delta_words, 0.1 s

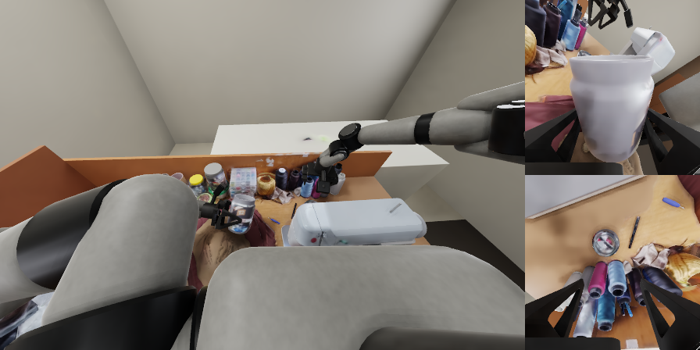R 230 484 417, 2 100 4, -98 1 20, 88. L -88 509 280, 97 22 -6, 9 -62 -78, 86. Base. Camera 653, 0 72 70, 100 0 0

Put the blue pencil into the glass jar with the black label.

R left 9 up 21 away 28 tipaway 7 cw 2 tipright 1 open 2 L right 0 tipaway 0 close 41 B500500500
